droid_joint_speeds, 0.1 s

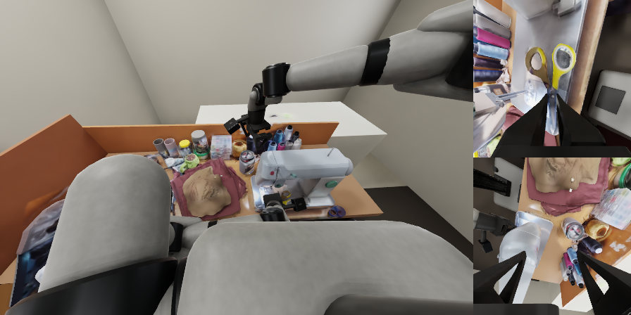R joints -94 28 -83 -98 16 35 -69, 473 -7 327, 1 0 -100, 92 39 1, 88. L joints -8 21 -82 -121 -26 76 3, 325 -108 96, 57 -30 -77, -82 -20 -53, 15. Torso joints 659. Base. Camera 63 62 653, 70 -1 -72, -1 -100 0

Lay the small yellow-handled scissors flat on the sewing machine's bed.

[0.00, 0.00, 0.00, 0.00, 0.00, 0.00, 0.00, 0.00, 0.02, -0.08, 0.02, 0.09, -0.02, 0.00, 0.00, 1.00, 0.000, 0.000, 0.000, 0.00]
